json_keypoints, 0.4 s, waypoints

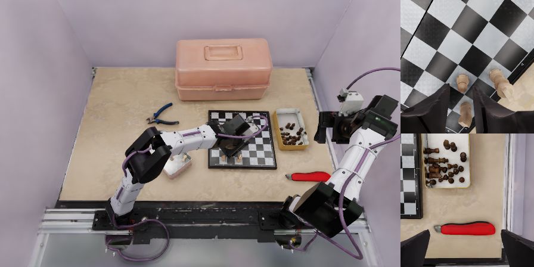R 233 -433 225, 57 0 -82, 0 -100 0, 89. L 264 -116 46, 28 -40 -87, -83 -56 0, 29. Camera -162 13 956, 49 0 -87, -1 -100 0
{"right": {"points": [164.7, -432.5, 323.9, 233.2, -378.3, 225.2, 233.2, -487.5, 225.6]}, "left": {"points": [230.9, -67.4, 151.1, 243.9, -129.6, 46.4, 284.6, -102.0, 46.6]}}

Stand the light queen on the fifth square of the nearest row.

{"right": {"points": [164.7, -412.1, 326.3, 230.7, -356.0, 226.9, 234.0, -465.2, 227.5]}, "left": {"points": [229.4, -55.7, 289.3, 244.7, -117.7, 184.7, 284.5, -88.8, 185.0]}}
